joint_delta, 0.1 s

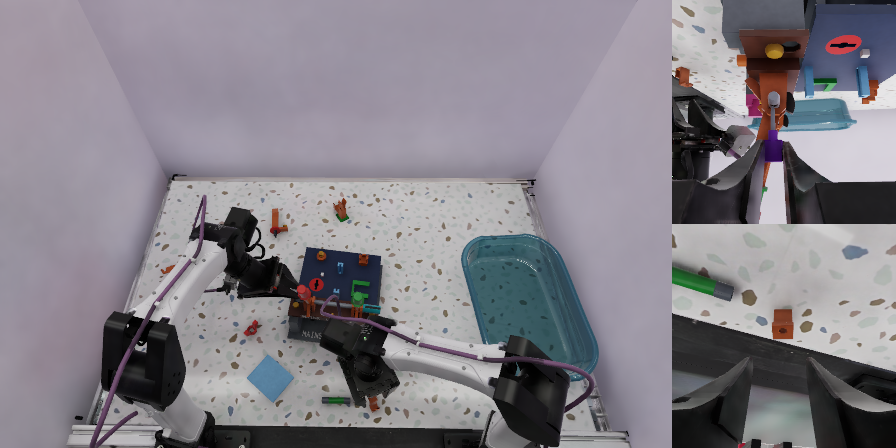R joints 63 97 66 -59 1 40, 100 -56 71, 1 0 -100, 40 -92 0, 43. L joints -13 98 78 -66 30 -98, 293 118 164, -5 -51 -86, 99 -11 1, 15. Camera -94 14 996, 56 1 -83, 1 -100 -1

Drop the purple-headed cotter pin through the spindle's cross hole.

R500500500500500500501 L502501495505500502485
